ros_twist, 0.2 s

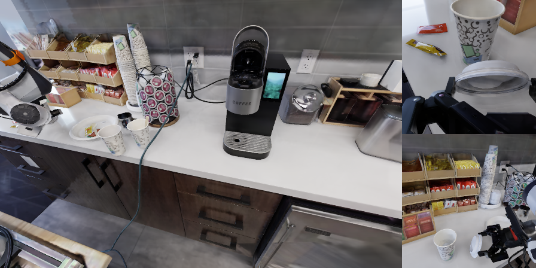R 486 389 77, 46 77 -44, 86 -52 -1, 88. Camera 57 -590 495, 75 26 -61, 31 -95 -3

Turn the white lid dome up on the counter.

twist: {linear: {x: -0.014, y: -0.011, z: -0.051}, angular: {x: 0.40, y: -0.23, z: 0.04}}
gripper: {position: 0.088}
